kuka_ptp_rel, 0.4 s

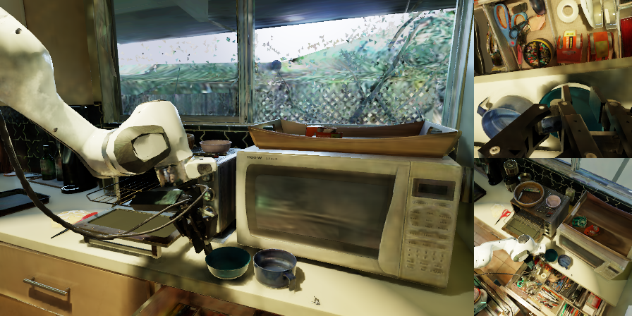R joints -7 2 -14 -129 -14 144 -5, 536 -227 105, 14 -22 -96, 12 97 -21, 26. Camera 25 -605 436, 86 48 -19, 48 -88 -1

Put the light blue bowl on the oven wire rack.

PTP_REL {A1 1.28, A2 1.03, A3 1.27, A4 0.76, A5 -1.14, A6 1.00, A7 -1.33}
